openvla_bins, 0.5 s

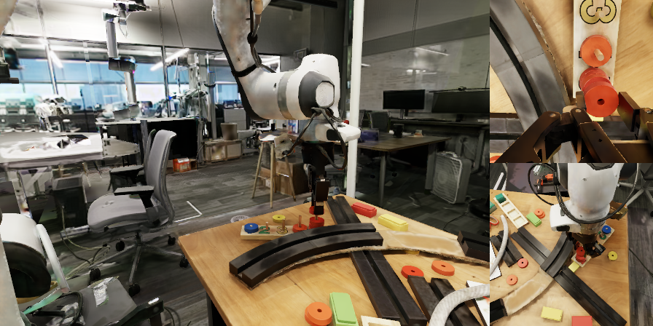R 176 107 653, 3 97 23, 8 -23 97, 35. Camera 338, -3 -97 -23

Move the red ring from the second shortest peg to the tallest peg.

127 129 127 128 128 128 76
